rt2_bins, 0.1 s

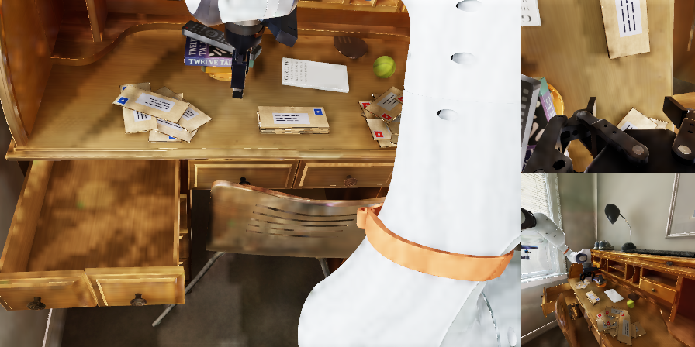R 651 -36 98, 0 -2 -100, -92 38 -1, 88. Camera -70 233 713, 58 -29 -76, -32 -94 11

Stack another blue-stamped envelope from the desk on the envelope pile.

0 132 139 129 127 128 124 0
